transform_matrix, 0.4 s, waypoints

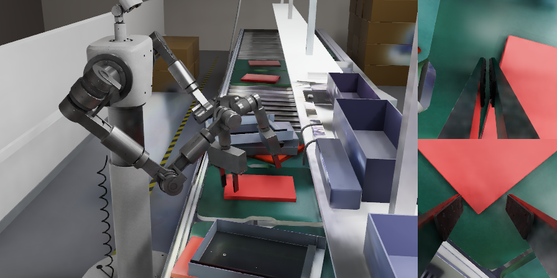R 426 -77 55, 10 14 -99, 78 -63 -1, 56. L 619 144 60, 34 9 -94, 26 -97 0, 3. Camera 518 -1776 872, -10 93 -34, 99 10 0
right matrix: 0.623 0.775 0.101 0.426 0.763 -0.632 0.139 -0.077 0.172 -0.009 -0.985 0.055; gripper: 0.056
left matrix: 0.906 0.256 0.336 0.619 0.239 -0.967 0.090 0.144 0.348 -0.001 -0.938 0.060; gripper: 0.003

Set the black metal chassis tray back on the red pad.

right matrix: 0.362 0.920 0.148 0.482 0.843 -0.391 0.368 -0.067 0.397 -0.008 -0.918 0.104; gripper: 0.051
left matrix: 0.906 0.256 0.336 0.597 0.240 -0.967 0.091 0.171 0.348 -0.002 -0.937 0.107; gripper: 0.016
